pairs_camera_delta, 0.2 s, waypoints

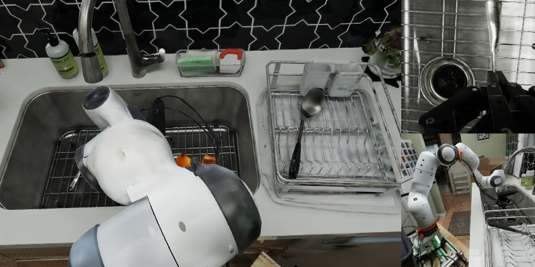R -156 73 984, 22 45 87, 8 88 -47, 6. Camera 778, -2 -53 -85

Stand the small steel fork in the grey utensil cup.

position x=+47 y=-14 z=-67 rotation rx=+1.6 ry=+0.7 rz=+10.8 grip=-6
